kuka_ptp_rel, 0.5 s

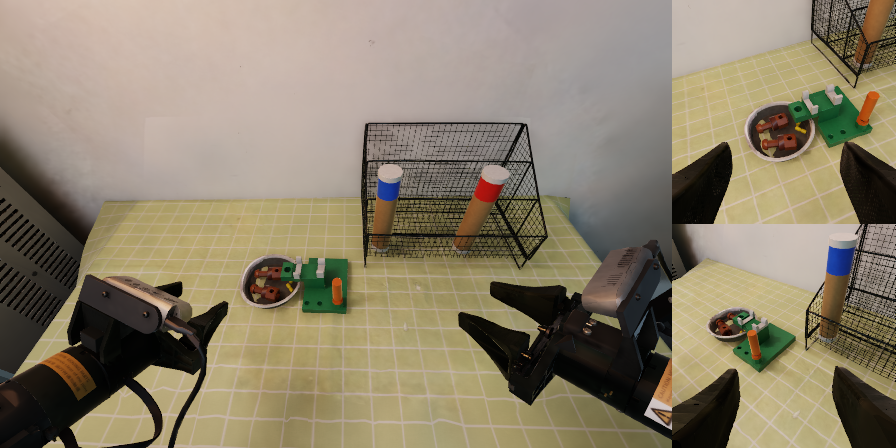R joints 36 29 -17 -6 12 6, 181 -148 233, 71 59 -38, 62 -78 -3, 60. L joints -27 28 -17 6 21 -6, 202 216 209, 82 -30 -49, -38 -92 -6, 68. Camera 20 22 548, 69 2 -73, 1 -100 -2

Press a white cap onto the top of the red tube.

R: PTP_REL {A1 -0.15, A2 -0.10, A3 -0.01, A4 1.43, A5 0.06, A6 -1.45}
R: GRIP(60.2)
L: GRIP(67.8)
